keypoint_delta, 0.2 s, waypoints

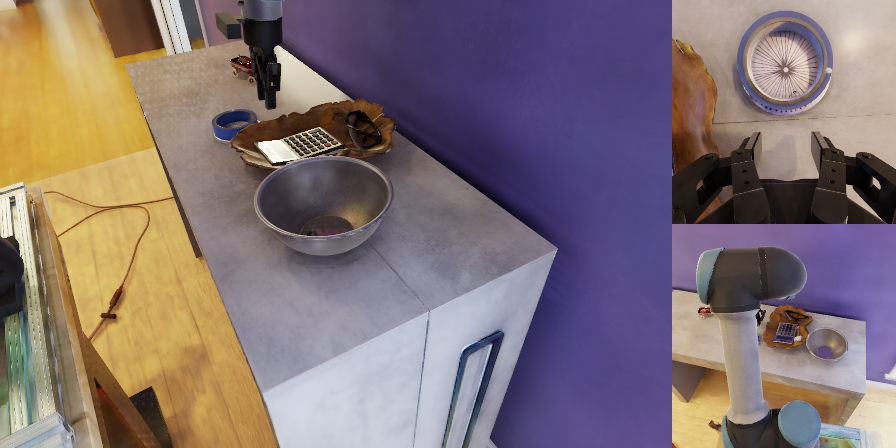R -166 375 874, -9 99 -4, -42 0 91, 45. Camera 440, -4 64 77, 100 6 0

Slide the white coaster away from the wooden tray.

R502543500490499500495499493
